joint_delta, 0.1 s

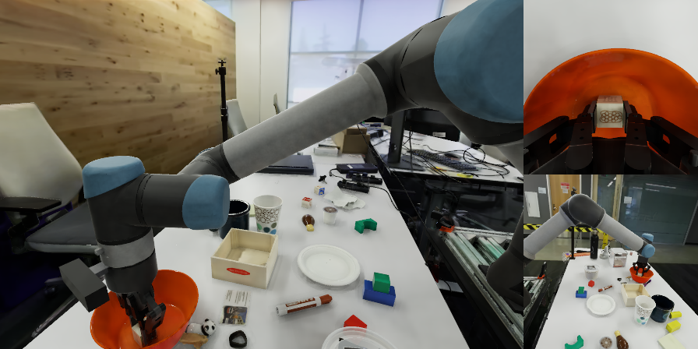R joints -168 -40 68 -118 -90 -57, 731 287 33, 1 1 -100, 93 -37 0, 27. Camera 445 553 437, 24 -91 -34, -97 -26 1

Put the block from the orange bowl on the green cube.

R499498503501500499473
